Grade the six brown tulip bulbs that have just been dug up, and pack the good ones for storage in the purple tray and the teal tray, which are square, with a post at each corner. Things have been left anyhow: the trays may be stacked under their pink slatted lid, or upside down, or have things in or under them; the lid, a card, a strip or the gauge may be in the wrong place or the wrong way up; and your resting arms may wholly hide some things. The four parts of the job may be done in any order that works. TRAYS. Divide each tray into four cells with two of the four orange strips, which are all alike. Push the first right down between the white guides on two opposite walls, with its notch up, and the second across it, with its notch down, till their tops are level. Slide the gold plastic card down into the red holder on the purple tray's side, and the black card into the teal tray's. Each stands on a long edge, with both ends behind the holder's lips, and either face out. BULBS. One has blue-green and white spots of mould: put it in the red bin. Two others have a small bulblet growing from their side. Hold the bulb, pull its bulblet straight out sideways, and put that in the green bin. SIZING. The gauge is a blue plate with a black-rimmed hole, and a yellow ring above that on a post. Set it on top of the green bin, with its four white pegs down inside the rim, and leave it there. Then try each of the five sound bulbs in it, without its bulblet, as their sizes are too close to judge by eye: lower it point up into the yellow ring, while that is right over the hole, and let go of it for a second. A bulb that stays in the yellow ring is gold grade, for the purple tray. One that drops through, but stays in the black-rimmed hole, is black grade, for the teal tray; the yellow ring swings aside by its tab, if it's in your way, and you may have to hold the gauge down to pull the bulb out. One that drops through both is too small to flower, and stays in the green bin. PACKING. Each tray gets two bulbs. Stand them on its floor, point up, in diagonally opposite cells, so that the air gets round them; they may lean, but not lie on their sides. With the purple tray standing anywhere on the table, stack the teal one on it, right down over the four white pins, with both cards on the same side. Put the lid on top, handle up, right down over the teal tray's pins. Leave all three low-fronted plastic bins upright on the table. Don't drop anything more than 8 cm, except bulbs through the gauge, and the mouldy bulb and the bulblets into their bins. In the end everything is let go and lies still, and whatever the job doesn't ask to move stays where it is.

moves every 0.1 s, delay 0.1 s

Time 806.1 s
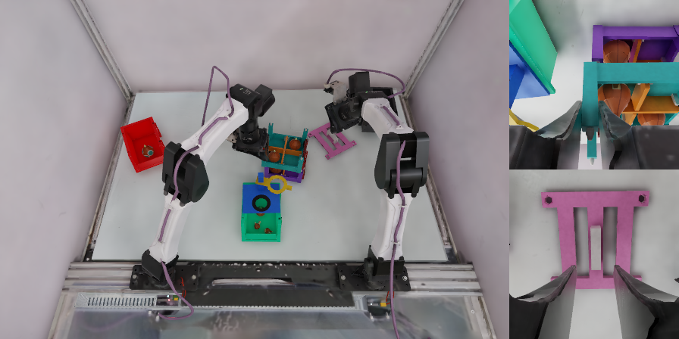C561 R566725415480584550588493547036 L500713374505599491521508597014

L506493504502500496490
L505494503502500497490
L501496501
L498499499
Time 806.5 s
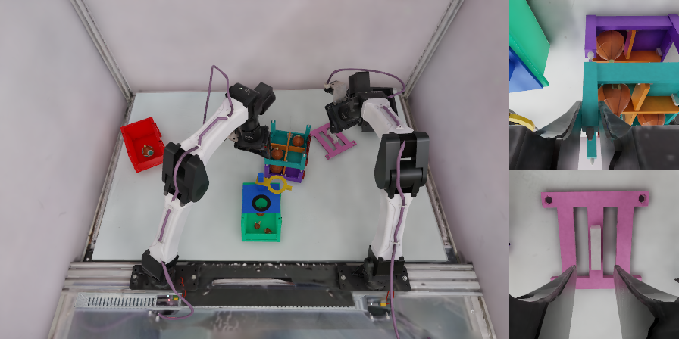C561 R566725415480584550588493547036 L502712375509599493522505598014

L497499498
L497499498
L497499498
L497499498
L497499498
L498499498
L498499498
hold
